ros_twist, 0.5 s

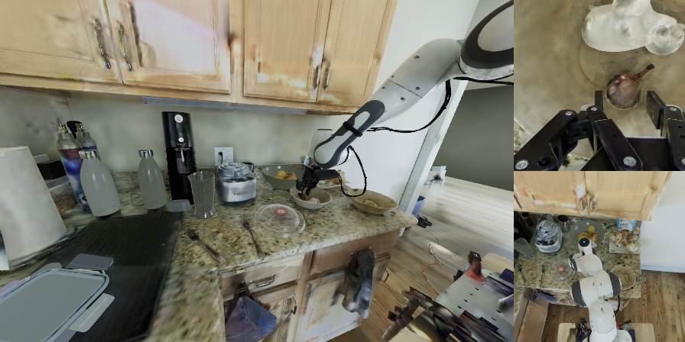R 628 137 41, 17 2 -99, -5 100 1, 48. Camera 83 654 392, 87 -38 -31, -38 -92 4

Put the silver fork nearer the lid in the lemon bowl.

twist: {linear: {x: -0.060, y: 0.127, z: 0.102}, angular: {x: 0.00, y: -0.03, z: -0.02}}
gripper: {position: 0.023}
